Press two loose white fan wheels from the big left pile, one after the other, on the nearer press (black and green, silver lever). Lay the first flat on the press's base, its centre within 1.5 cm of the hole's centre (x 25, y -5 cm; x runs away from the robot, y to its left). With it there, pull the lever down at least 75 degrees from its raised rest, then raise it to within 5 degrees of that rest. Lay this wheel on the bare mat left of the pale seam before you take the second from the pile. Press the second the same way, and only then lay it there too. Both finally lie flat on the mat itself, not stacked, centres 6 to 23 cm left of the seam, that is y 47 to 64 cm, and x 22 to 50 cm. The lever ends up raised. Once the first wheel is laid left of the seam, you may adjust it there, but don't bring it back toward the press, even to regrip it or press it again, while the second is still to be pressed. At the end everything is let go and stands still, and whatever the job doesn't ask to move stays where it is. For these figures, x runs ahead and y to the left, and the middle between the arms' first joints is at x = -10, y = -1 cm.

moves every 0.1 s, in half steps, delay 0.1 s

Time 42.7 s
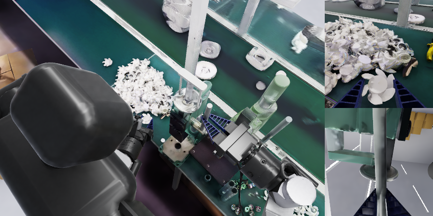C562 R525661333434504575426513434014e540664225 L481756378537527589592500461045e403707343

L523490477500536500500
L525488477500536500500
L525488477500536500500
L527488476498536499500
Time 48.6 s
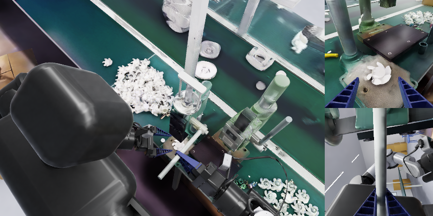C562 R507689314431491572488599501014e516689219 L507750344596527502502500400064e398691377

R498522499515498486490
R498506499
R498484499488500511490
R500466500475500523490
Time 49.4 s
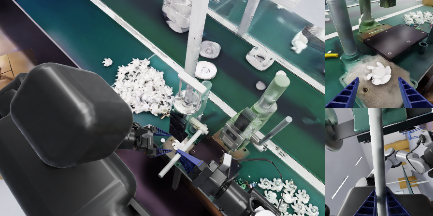C562 R508682315432493573471594482014e518686217 L507750344596527502502500400064e398691377

R511458512473500524490
R514458515475500526490
R517460517475500526490
R518462519473500524490
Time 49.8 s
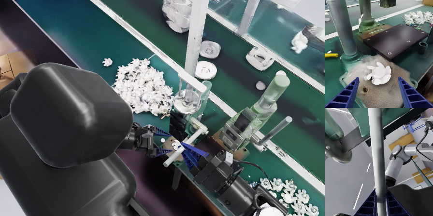C562 R511674318433495574454581464014e523680216 L507750344596527502502500400064e398691377

R520464520473500524490
R521466524473500524490
R523468525473502524490
R524472527473502524490
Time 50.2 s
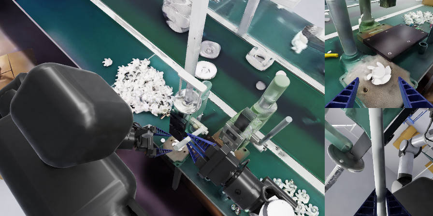C562 R515668322434498575440561448014e529674217 L507750344596527502502500400064e398691377

R524476527472500526490
R526478528472500526490
R524484527475500523490
R521488524481500518490
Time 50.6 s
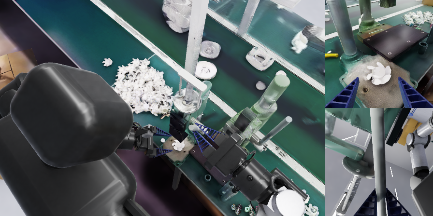C562 R520663327434501575430537438014e535669220 L507750344596527502502500400064e398691377

R518490519484500515490
R509496511491502508490
R508498509492502506490
R509496511491500508490
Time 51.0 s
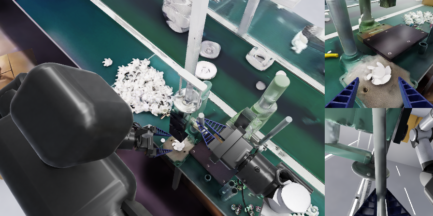C562 R523662330434502575427525436014e538666222 L507750344596527502502500400064e398691377

R509498508491500508490
R508498507492500506490
R508498507492500506490
R508498507493500508490
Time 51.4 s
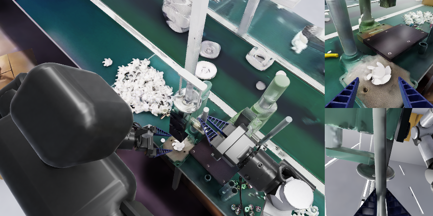C562 R524661332434503575426518435014e539665224 L507750344596527502502500400064e398691377

R506498508493500508490
R505498504496500505490
hold
hold
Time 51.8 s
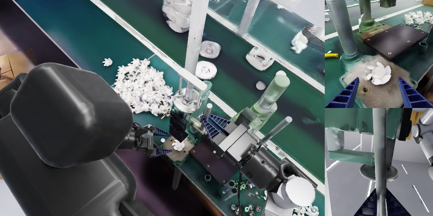C562 R525661333434503575426513434014e540665225 L507750344596527502502500400064e398691377

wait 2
L516514500
L527526500
L530526499
L523520504
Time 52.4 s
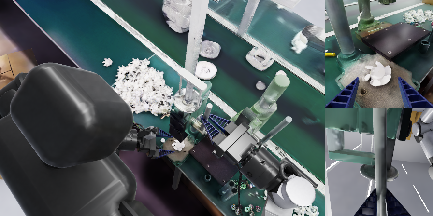C562 R525661333434503575426513434014e540664225 L511754344596527502502500400064e401693375

L521512503
L523506501
L521504500
L517504502
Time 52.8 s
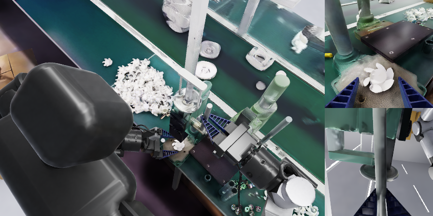C562 R525661333434503575426513434014e540664225 L514756344596527502502500400064e404694374

L516504500
L516502500
L516502500
L513502501
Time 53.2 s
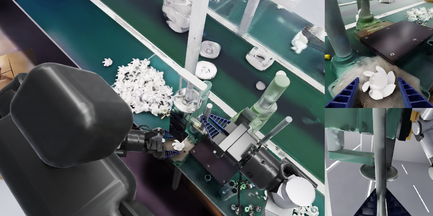C562 R525661333434503575426513434014e540664225 L517757344596527502502501400064e406695373

L508502499
L506500500
L506498500
L506498500
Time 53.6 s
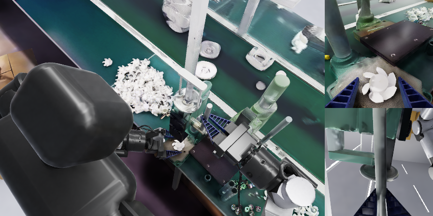C562 R525661333434503575426513434014e540664225 L517757345596527502502500400064e407695373

L504498498
hold
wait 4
L500500500500500500495
L500500500500500500495
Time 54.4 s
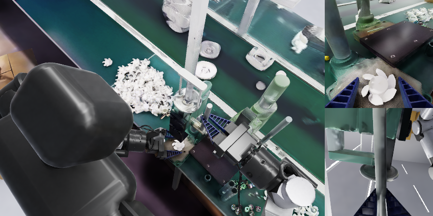C562 R525661333434503575426513434014e540664225 L518757344596527502502500400062e407695373

L500500500500500500494
L500500500500500500494
L500500500500500500494
L500500500500500500494
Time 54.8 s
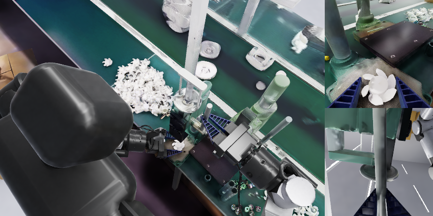C562 R525661333434503575426513434014e540664225 L518757344596527502502500400053e407695373

L500500500500500500494
L500500500500500500494
L500500500500500500494
L500500500500500500494
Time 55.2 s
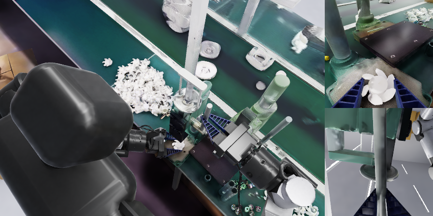C562 R525661333434503575426513434014e540664225 L518757344596527502502500400046e407695373

L500500500500500500494
L500500500500500500495
L500500500500500500507
L479480500
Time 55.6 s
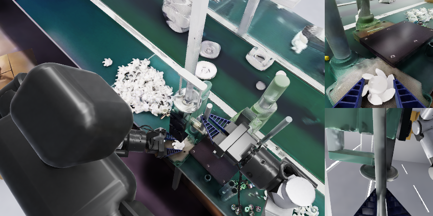C562 R525661333434503575426513434014e540664225 L518757344596527502502500400046e406694373

L456460499
L467472501
L489492498
L497502500
